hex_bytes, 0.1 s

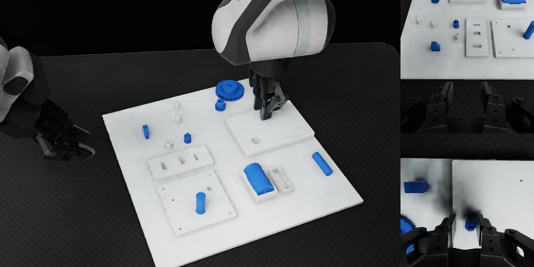R 130 660 717, -1 100 1, 36 1 -93, 25. L -199 591 553, 60 76 23, 36 -1 -93, 34. Camera 700, 0 72 70, 100 0 0

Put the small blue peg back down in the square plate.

8007F8773800800800B2D80080080080080080098E
